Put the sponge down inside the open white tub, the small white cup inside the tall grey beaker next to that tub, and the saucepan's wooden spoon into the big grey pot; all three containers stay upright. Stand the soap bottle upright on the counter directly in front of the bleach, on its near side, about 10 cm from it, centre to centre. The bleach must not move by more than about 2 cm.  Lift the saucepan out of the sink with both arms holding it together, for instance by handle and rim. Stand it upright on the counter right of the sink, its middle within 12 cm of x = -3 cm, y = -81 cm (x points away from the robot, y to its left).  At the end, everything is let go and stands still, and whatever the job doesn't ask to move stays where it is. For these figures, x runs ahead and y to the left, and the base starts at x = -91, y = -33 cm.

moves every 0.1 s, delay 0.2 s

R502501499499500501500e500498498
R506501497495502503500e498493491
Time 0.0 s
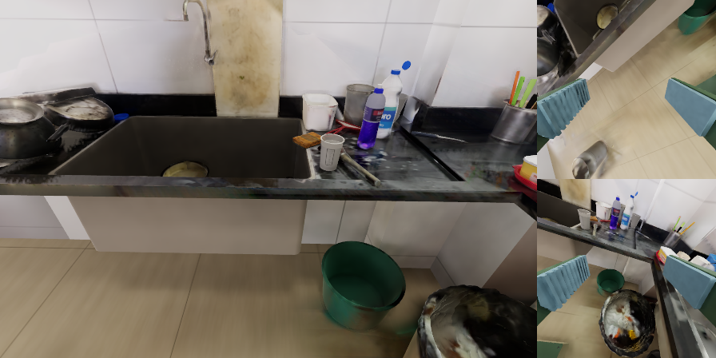C534 R624556303502536593595471509086e695565216 L388556319500583555579534449086e327551281 E500534

R512503495489504505500e497483485
R516504492484505506500e495474480
R521503490480507508500e493467476
R524501489477509509500e490457477
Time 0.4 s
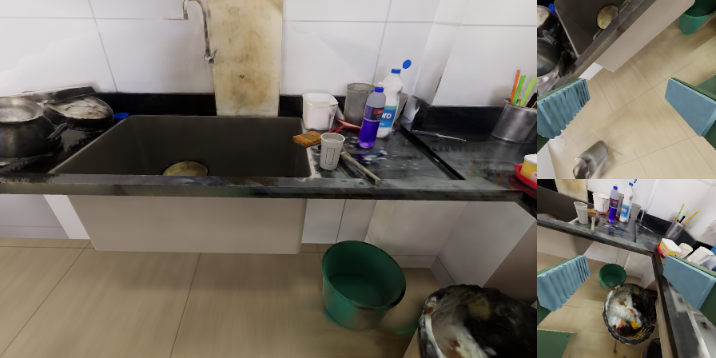C534 R628555301503546589597476509086e694560212 L388556319500583556578535449086e328551282 E500534

R525499490475510509500e488448480
R525496492473510509500e485440486
R524492496473511509500e482434495
R522488501474511508500e480431506
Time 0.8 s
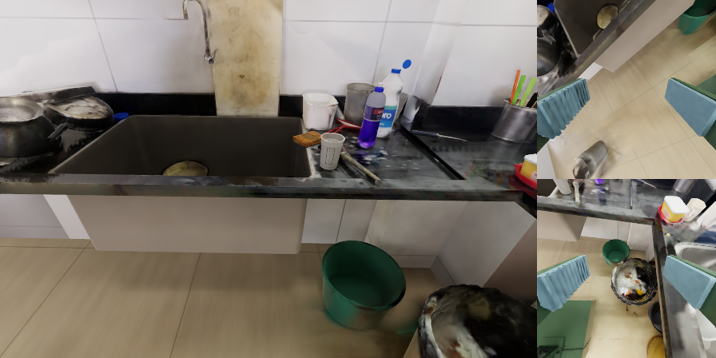C534 R638555297505574567600490503086e690542205 L388555319500583555579534448086e328551282 E500534

R519486507475511507500e478431517
R515486513477511506500e477434527
R510486518480509505500e476440535
R506487522482508503500e476447540
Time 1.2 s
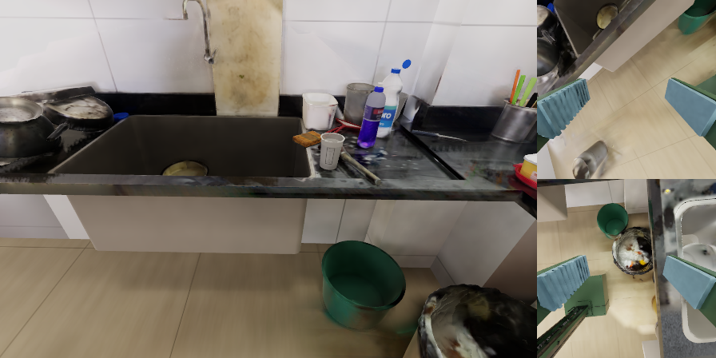C534 R647550298504594534599500489086e681516208 L388555319500583555579534448086e328551281 E500534

R503490525485507502500e477455544
R501493525487505502500e479464542
R499495523490504501500e483473537
R498497519493503501500e487481529
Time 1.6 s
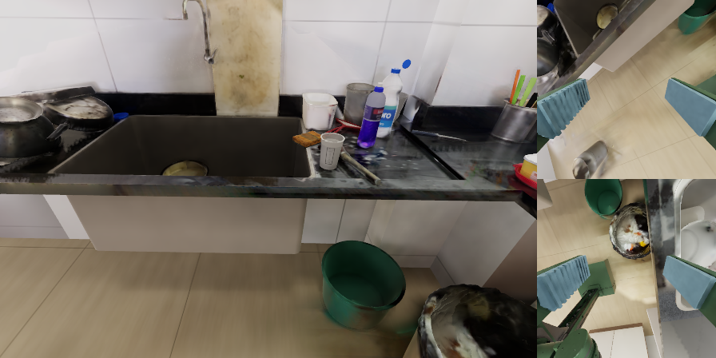C534 R650545306501600509598501478086e672497223 L388556319500583555579534448086e328551281 E500534

R498499512496502500500e493488517
R498499506e498494506
R499500503
R499500502
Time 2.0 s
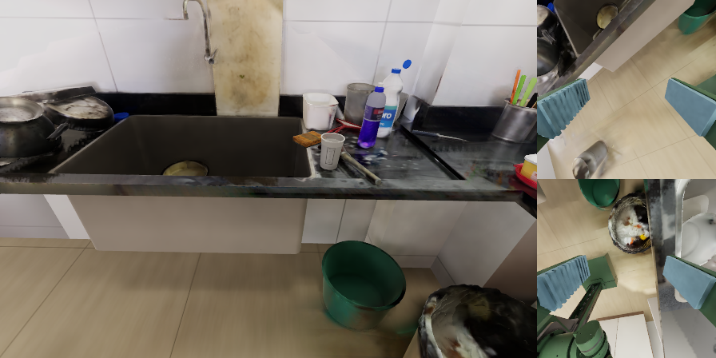C534 R650544312500600499597500475086e667490234 L388556319500583555579534448086e328551281 E500534

R499500502
R499499502
R499499502
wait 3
B505500501
B510501503
B515501504
B518501505
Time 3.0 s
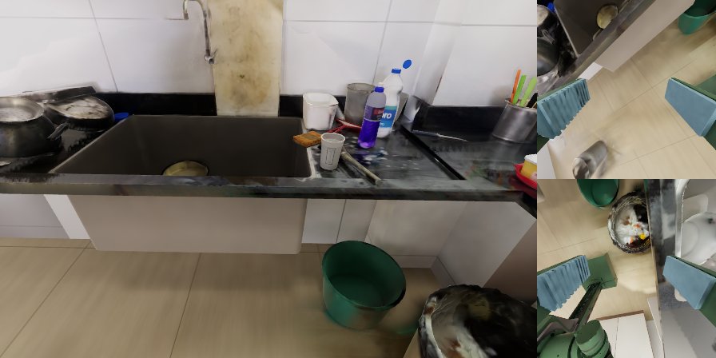C534 R650544312500600499597499474086e666490235 L388556319500583555579534448086e328551282 E500534

B520502505
B520502505
B520503505
B520503506
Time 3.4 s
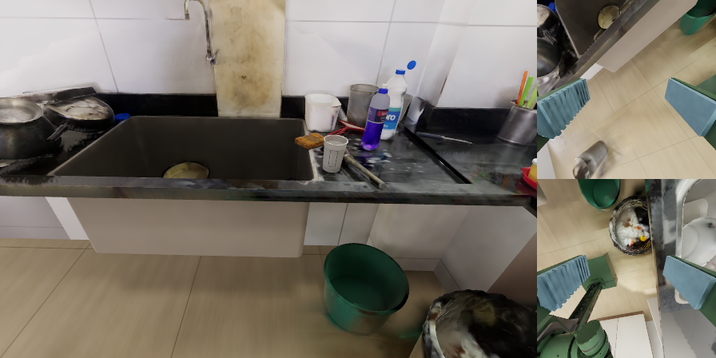C534 R645542316500600499596499473086e660487238 L384553326501583555578534447086e323548290 E500534

B519503506
B519503506
B519503506
B520503505
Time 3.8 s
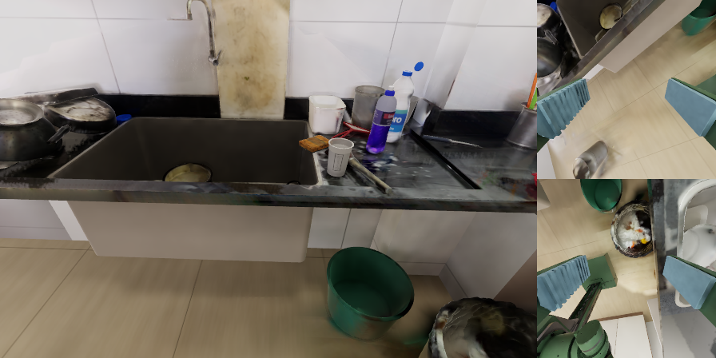C534 R645543313500600499596499474086e661489236 L384555323500583555578534448086e323550286 E500534

B520503505
B520503506
B520503506
B519503506
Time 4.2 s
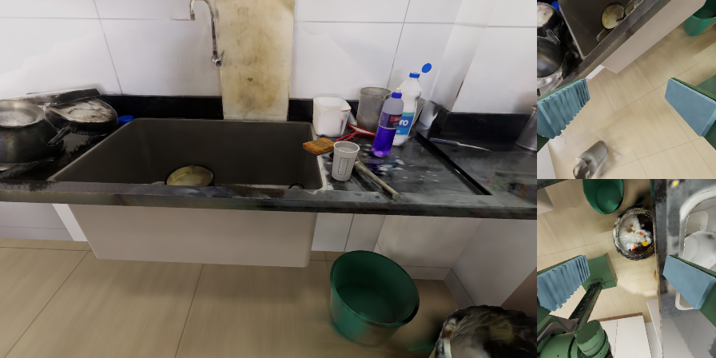C534 R640542315500600499597499474086e657488237 L379553323500583555578534448086e319548286 E500534

B519503506
B519503505
B520503505
B520503506
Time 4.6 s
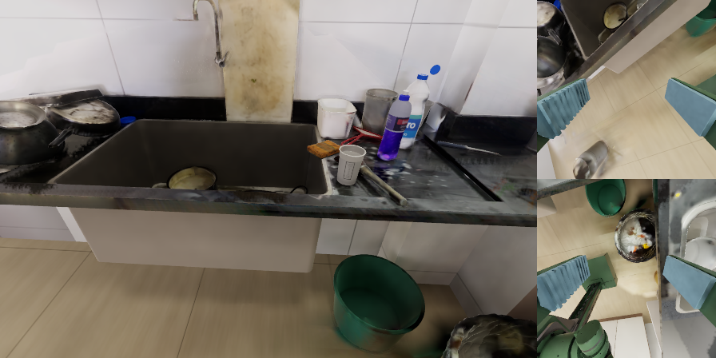C534 R643543314500600499597499474086e659489236 L382555323500583555578534448086e321550286 E500534

B520503506
B520503506
B520503506
B519503505
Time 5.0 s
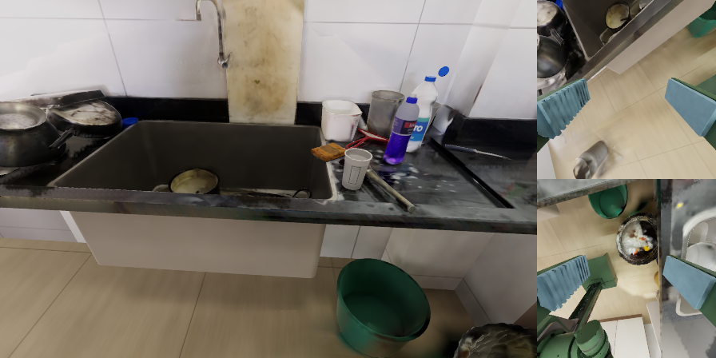C534 R645540313500600499596499473086e661486235 L384552323501583555578534448086e323547286 E500534

B519503505
B519503506
B520503506
B520503506
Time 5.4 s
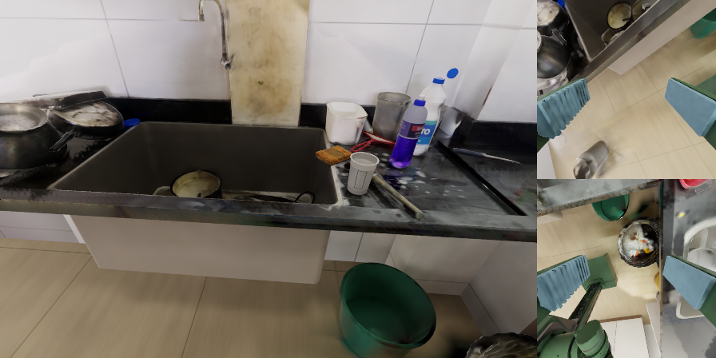C534 R646541314500600499596499474086e662486236 L385552323500583555578534448086e324547286 E500534

B520503505
B520503505
B520503506
B520503506
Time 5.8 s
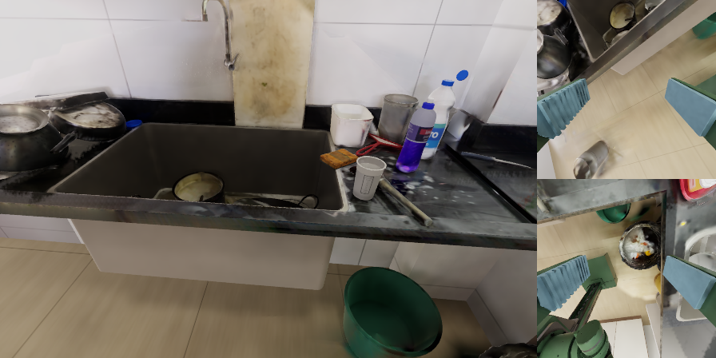C533 R646539317500600499597499476086e664485240 L384551320499583555579534450086e324546282 E500534

B520503506
B519503506
B519503505
B519503505
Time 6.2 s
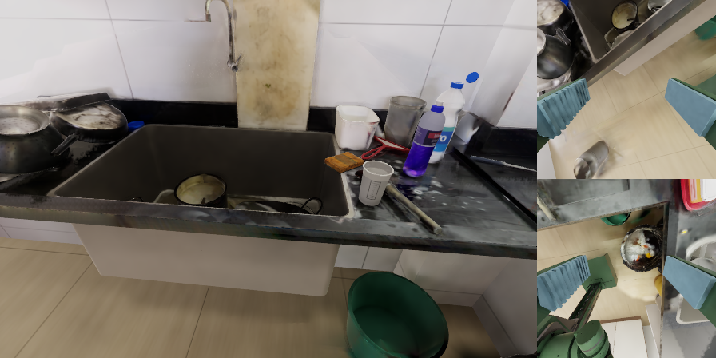C534 R646543313500600499596499474086e662489235 L384555323500583555578534448086e324550286 E500534

B520503506
B520503506
B520503505
B520503506
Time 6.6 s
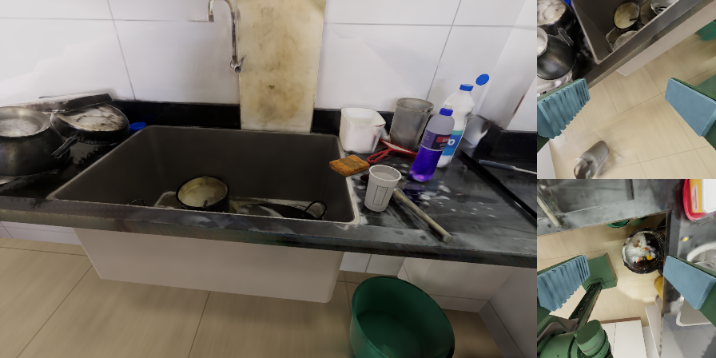C534 R643542315500600499597499474086e660488237 L382553322500583555579534448086e322549285 E500534

B520503505
B520503505
B520503506
B519503506
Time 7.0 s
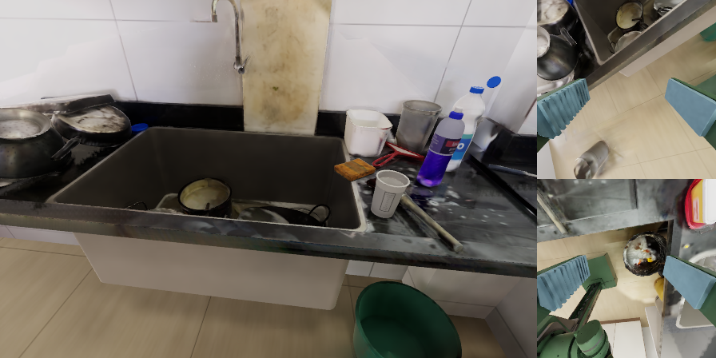C534 R643542315500600499596499473086e658488237 L381554325501583555578534448086e321549288 E500534

B519503506
B519503506
B520503505
B520503505
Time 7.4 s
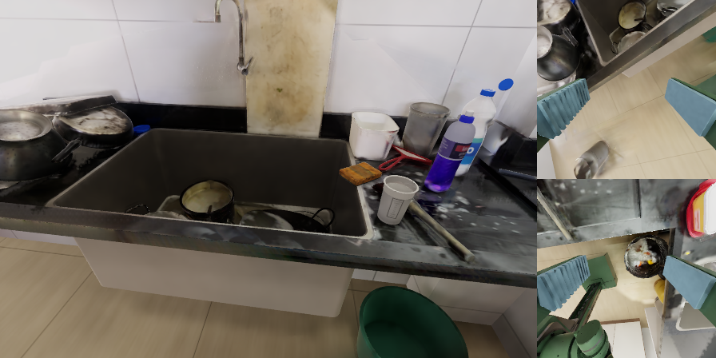C534 R645543314500600499596499473086e660489236 L383554324501583555578534448086e323549287 E500534

B520503506
B520503506
B520503506
B520503506
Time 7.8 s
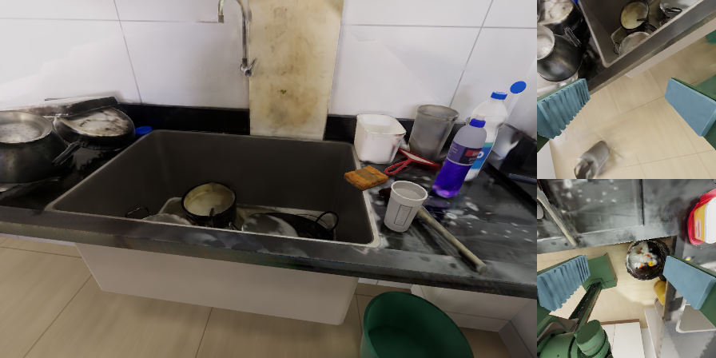C534 R643544317500600499597499474086e660489239 L382555325500583555578534448086e322550287 E500534

B520503505
B520503505
B519503505
B519503506
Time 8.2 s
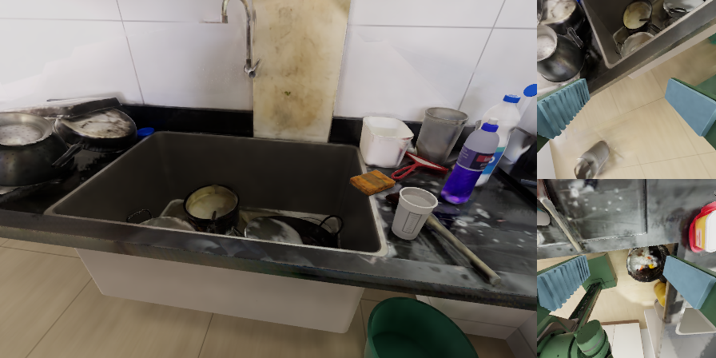C534 R644540314500600499597499474086e661486236 L383552321500583555578534448086e323547284 E500534

B519503506
B520503506
B520503506
B520503505
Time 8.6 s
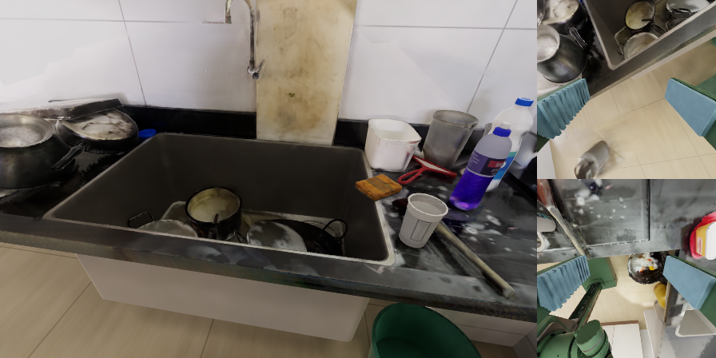C534 R645543313500600499597499474086e661489235 L384555322500583555578534448086e323550285 E500534

B520503505
B520503506
B520503506
B520503506
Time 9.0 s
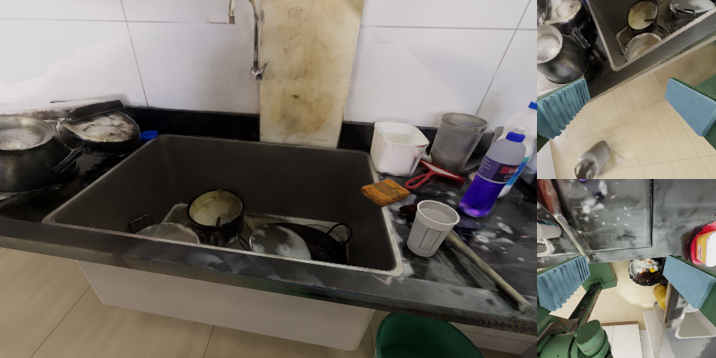C534 R645543313500600499597499474086e661488235 L384554322500583555578534448086e323549284 E500534

B520503506
B520503505
B519502505
B519502506
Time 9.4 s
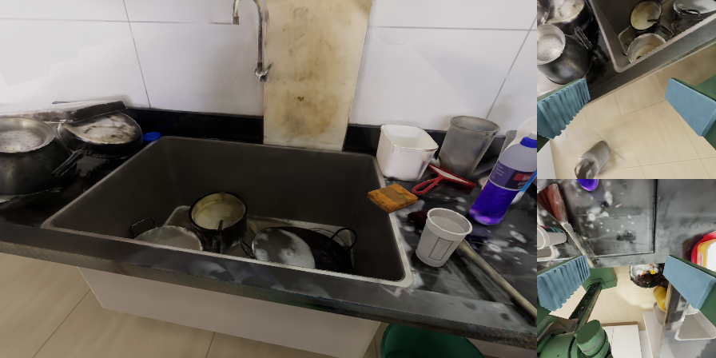C534 R644544312500600499596499473086e660490234 L383556322501583555578534448086e322551285 E500534

B519503506
B520503506
B520503506
B520503505
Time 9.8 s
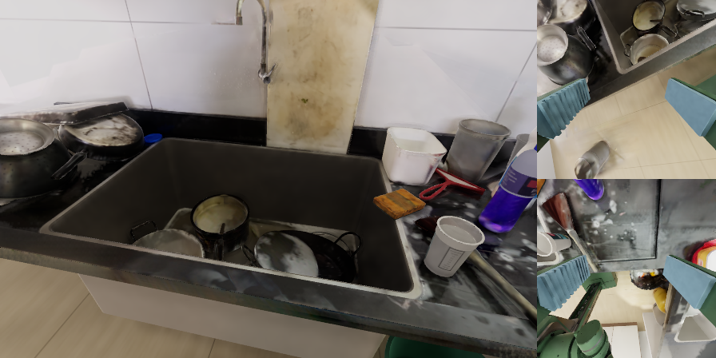C534 R643540316500600499597499475086e660486239 L381552322500583555579534449086e321547284 E500534

B520503505
B520503505
B520503505
B520503506
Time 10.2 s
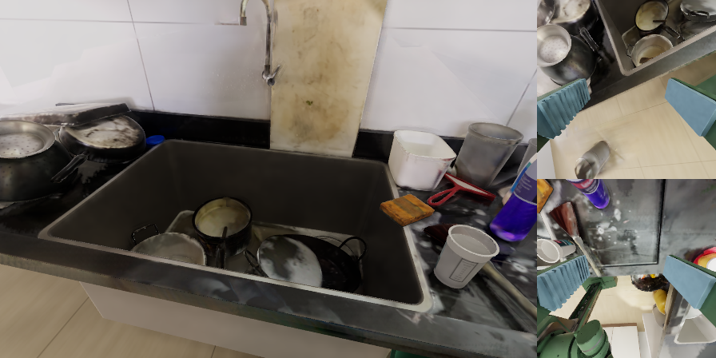C534 R643544315500600499596499473086e658489237 L381555325501583555578534448086e320550288 E500534

B520503506
B520503506
B520503506
B520502506
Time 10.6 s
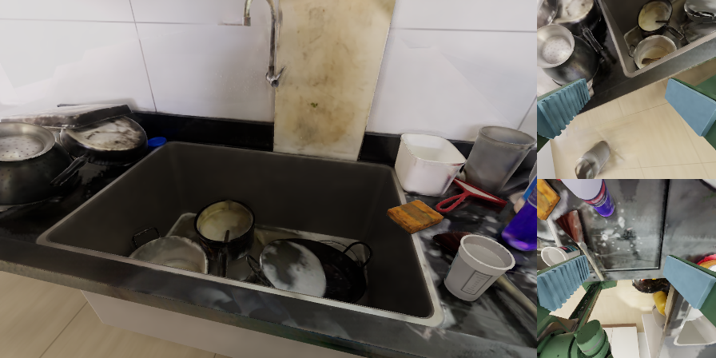C533 R644544313500600499596499473086e659489235 L383555325501583555578534447086e322550288 E500534

B520502505
B520502505
B520503505
B520503506
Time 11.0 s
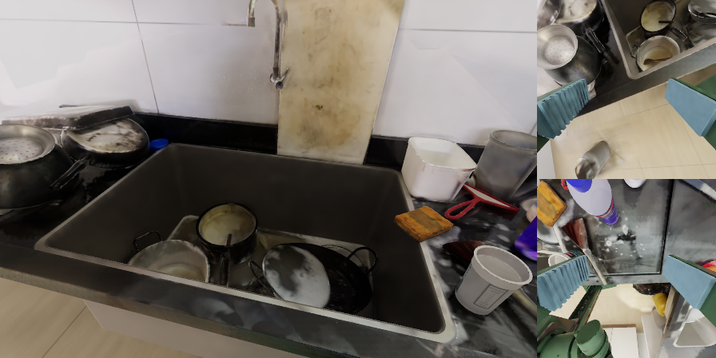C534 R644545315500600499597499475086e661491238 L383556321500583555579534449086e322551283 E500534

B519503506
B519503506
B519503506
B520503505
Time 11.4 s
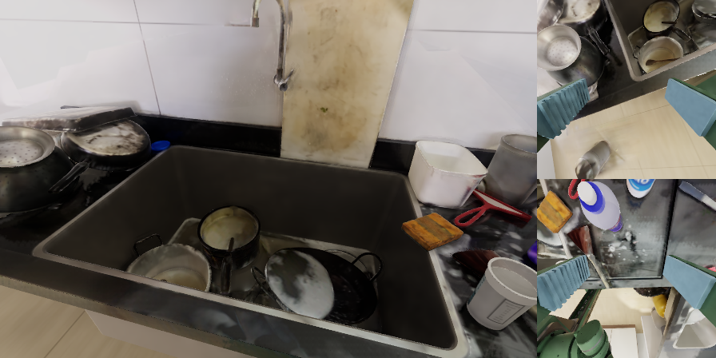C534 R644542313500600499597499474086e660488235 L383554322500583555578534448086e322549285 E500534

B520503505
B520503505
B520503505
B520503506
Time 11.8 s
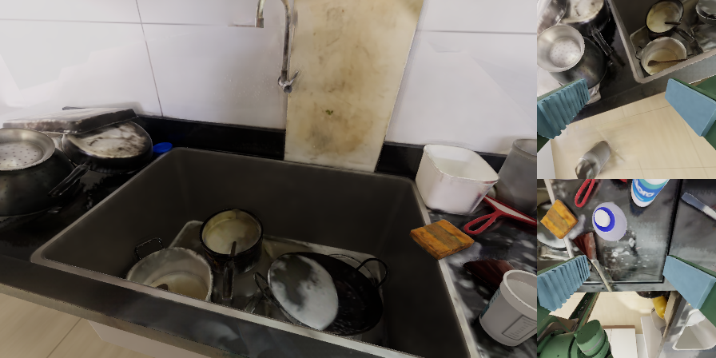C534 R643540314500600499597499474086e660486237 L382551322500583555578534448086e322546285 E500534

B520502506
B520502506
B520502506
B515502504
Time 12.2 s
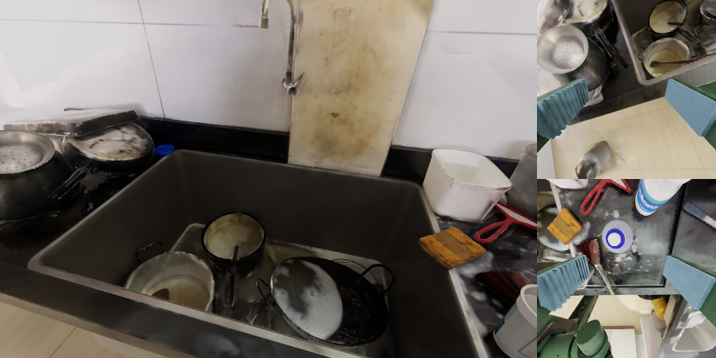C534 R645541312500600499597499474086e661487234 L383552321500583555578534448086e323547284 E500534

B510502502
B505502501
hold
hold
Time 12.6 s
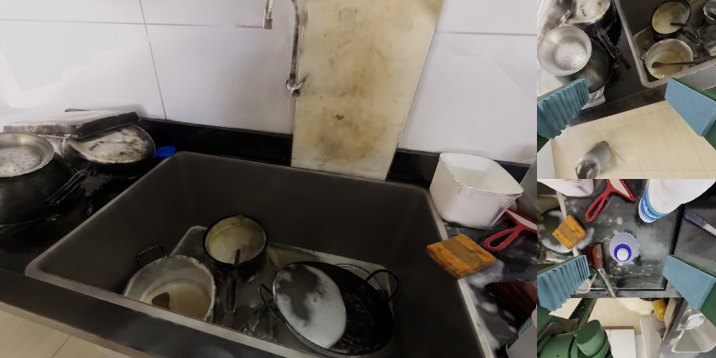C534 R640542312500600499597499474086e657487235 L379553321500583555578534448086e319548284 E500534

hold
R500506502
R500512503
R500510502
R500510501
R500513501500501500500
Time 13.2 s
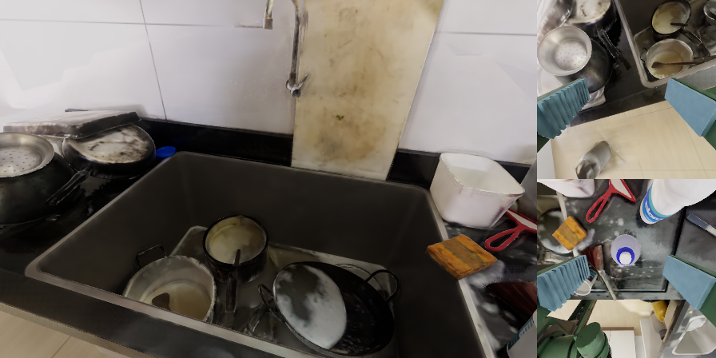C534 R640544313500600499597499474086e657488235 L379553321500583555578534448086e319548284 E500534

R500510501
R500510500
R500513500
R501510500
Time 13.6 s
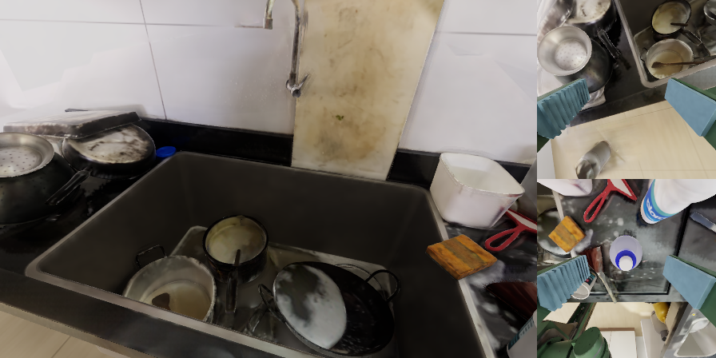C534 R640548314500600499596499474086e658489235 L379553321500583555578534448086e319548284 E500534

R501510500
R500513500
R500510500
R500510500
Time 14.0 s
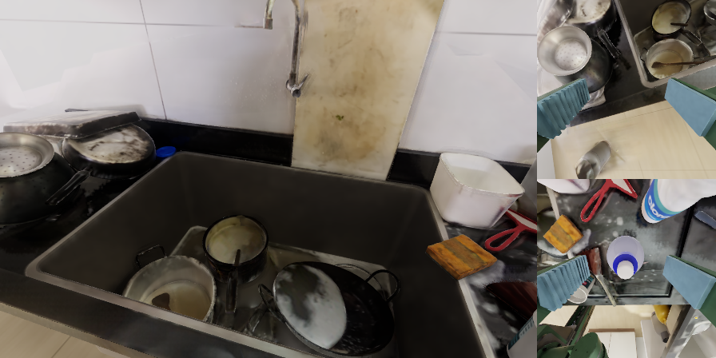C534 R640553314501600499596499473086e660490235 L379553321500583555578534448086e319548284 E500534

R500513500
R500510500
R500510500
R500513500
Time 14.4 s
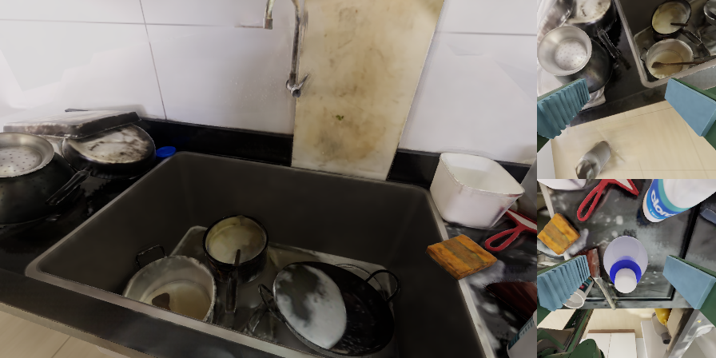C534 R640557314501600499596499473086e661492235 L379553321500583555578534448086e319548284 E500534

R500510499
R500510499
R500513500
R500510500
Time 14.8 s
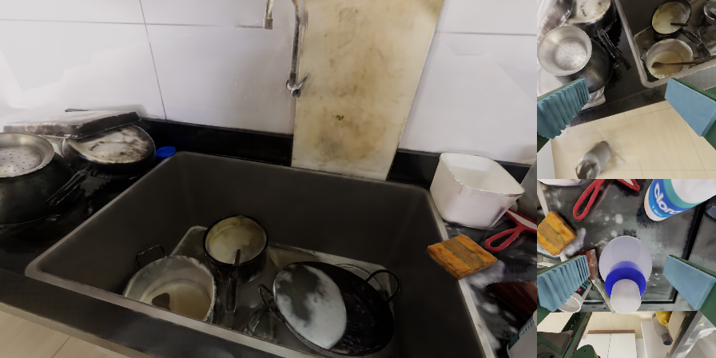C534 R640561314501600499596499473086e662493235 L379553321500583555578534448086e319548284 E500534

R500510500
R501513500
R501510500
R500504500
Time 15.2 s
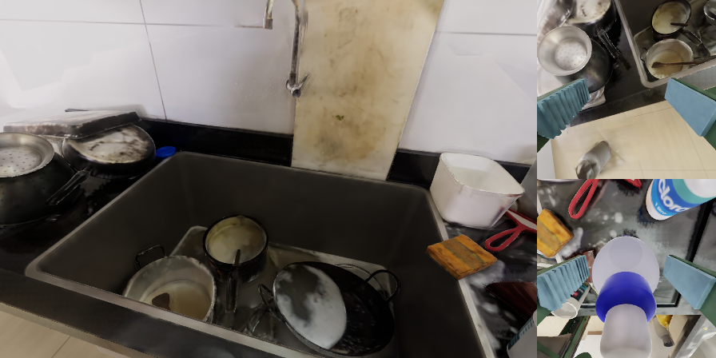C534 R640566314501600500596499474086e663494235 L379553321500583555578534448086e319548284 E500534

hold
R500500500501500500460
R500500500500500500460
R500500501500500500460
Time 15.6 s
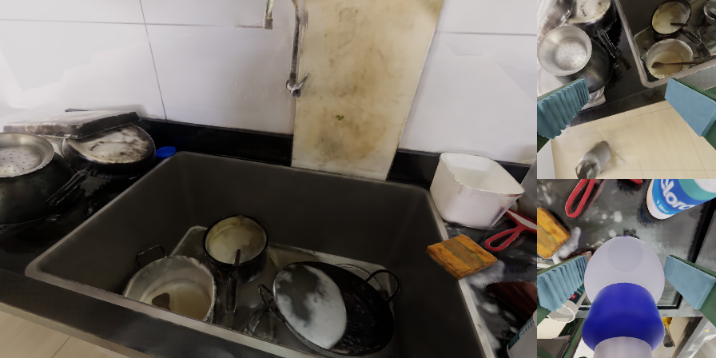C534 R640567313501600499596499473078e664495235 L379553321500583555578534448086e319548284 E500534

R500501500500500500460
R500501500500500500460
R500500500500500500460
R501492500
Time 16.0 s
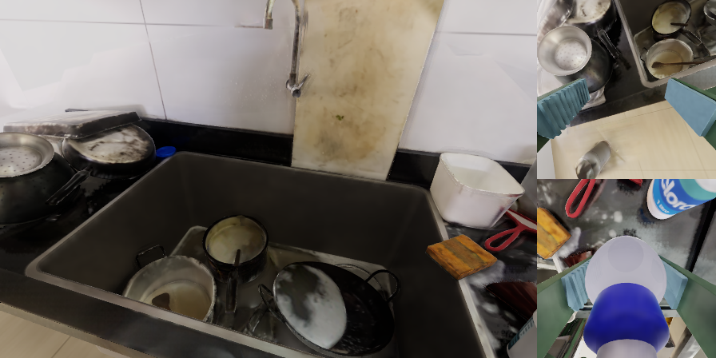C534 R640567314500600500596499473057e664495235 L379553321500583555578534448086e319548284 E500534

R501484500
R507477499
R512472498
R514476498
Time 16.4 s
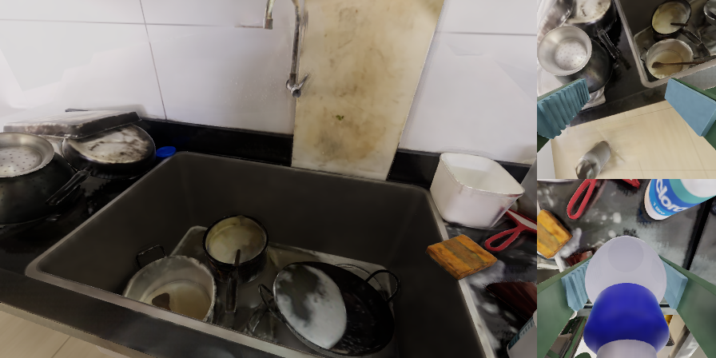C534 R641564313500600499596499473057e663494235 L379553321500583555578534448086e319548284 E500534

R513482498
R507491499
R502498500
hold
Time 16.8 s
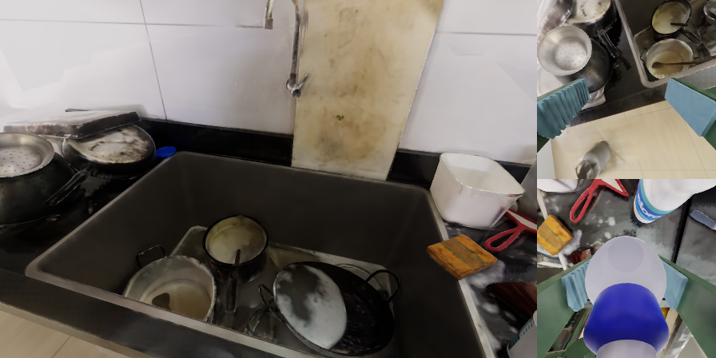C534 R646555313500600499596500473057e662493233 L379553321500583555578534448086e319548284 E500534

hold
R501501500500503500490e500501499
R505504500500509500490e501501498
R511507499500517500490e501501496
R516509498500524500490e500501494
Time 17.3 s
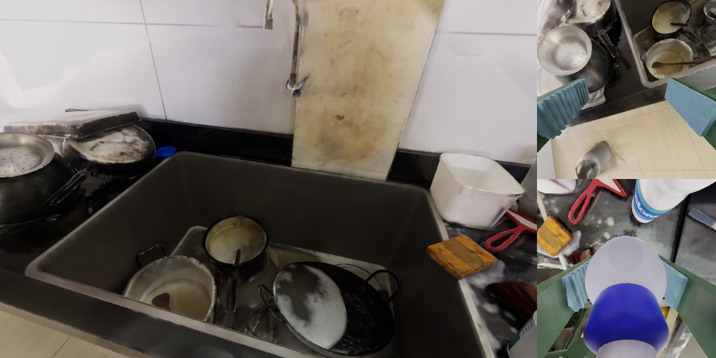C534 R647555312500600499595499470057e662493233 L379553321500583555578534448086e319548284 E500534

R518510498500529500490e500501493
R519510497500530500490e500501493
R520510497500529500490e500501493
R518510497500526500490e500501493
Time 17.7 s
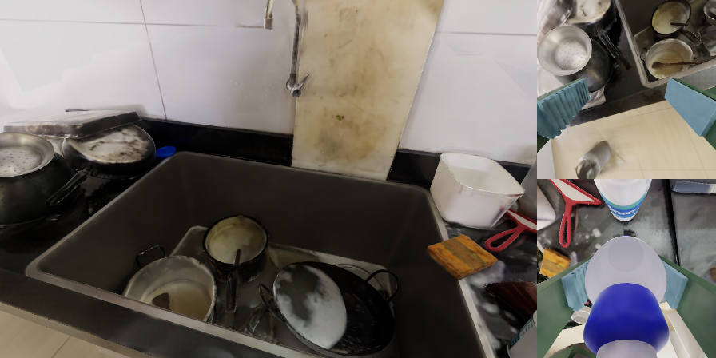C534 R654559311500600498577499436057e663493231 L379553321500583555578534448086e319548284 E500534

R514508497501521500490e500501494
R508504498501512500490e500501496
R503501499500504500490e500500499
hold
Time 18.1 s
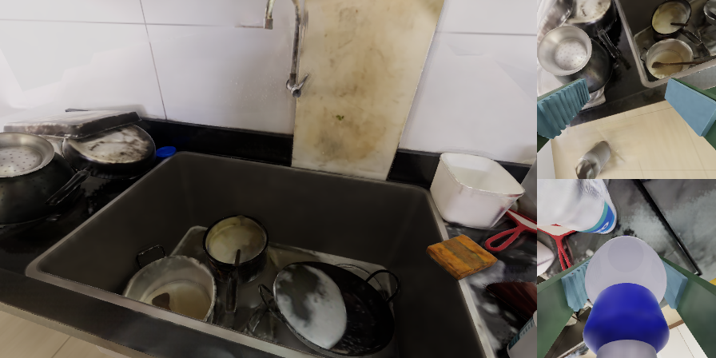C534 R660562310500600499551499414057e663493229 L379553321500583555578534448086e319548284 E500534

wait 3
R500503500
R500505500
R500505500
R501505500
